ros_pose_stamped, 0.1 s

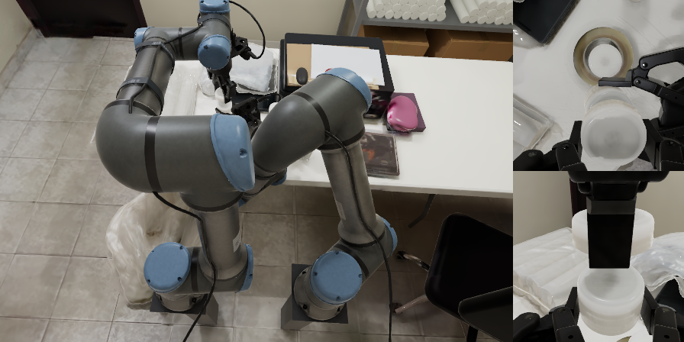R 563 129 168, 74 62 -26, 64 -77 0, 53. L 561 131 231, 0 0 -100, -77 -64 0, 53. Camera -181 -4 972, 52 1 -85, 5 -100 2
right_pose: {position: {x: 0.5631, y: 0.1287, z: 0.1684}, orientation: {x: -0.745, y: -0.272, z: -0.572, w: 0.208}}
right_gripper: {position: 0.0532}
left_pose: {position: {x: 0.5608, y: 0.1314, z: 0.2315}, orientation: {x: 0.906, y: -0.423, z: 0.000, w: 0.000}}
left_gripper: {position: 0.0526}

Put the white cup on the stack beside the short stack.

right_pose: {position: {x: 0.5667, y: 0.1241, z: 0.1635}, orientation: {x: -0.745, y: -0.272, z: -0.572, w: 0.208}}
right_gripper: {position: 0.0404}
left_pose: {position: {x: 0.5609, y: 0.1313, z: 0.2318}, orientation: {x: 0.906, y: -0.423, z: 0.000, w: 0.000}}
left_gripper: {position: 0.0369}
